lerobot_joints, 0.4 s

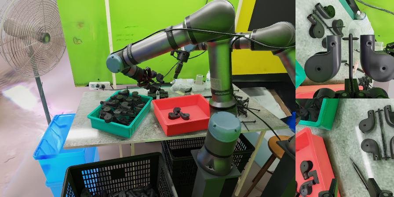R joints -50 -131 -61 -79 119 -34, 585 258 173, -30 37 -88, 90 -21 -39, 48. L joints -30 -104 -102 -100 46 45, 491 439 196, 41 -71 -57, 28 -50 82, 5. Camera -499 608 644, 86 -13 -50, -14 -99 1
{"right_j1.pos": -49.9, "right_j2.pos": -131.3, "right_j3.pos": -60.7, "right_j4.pos": -79.2, "right_j5.pos": 118.7, "right_j6.pos": -34.1, "right_grip.pos": 55, "left_j1.pos": -30.2, "left_j2.pos": -104.5, "left_j3.pos": -101.8, "left_j4.pos": -99.5, "left_j5.pos": 46.3, "left_j6.pos": 45.3, "left_grip.pos": 6}

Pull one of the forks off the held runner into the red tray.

{"right_j1.pos": -48.7, "right_j2.pos": -133.1, "right_j3.pos": -52.7, "right_j4.pos": -79.9, "right_j5.pos": 124.8, "right_j6.pos": 0.8, "right_grip.pos": 55, "left_j1.pos": -30.2, "left_j2.pos": -104.5, "left_j3.pos": -101.8, "left_j4.pos": -99.5, "left_j5.pos": 46.3, "left_j6.pos": 45.3, "left_grip.pos": 0}
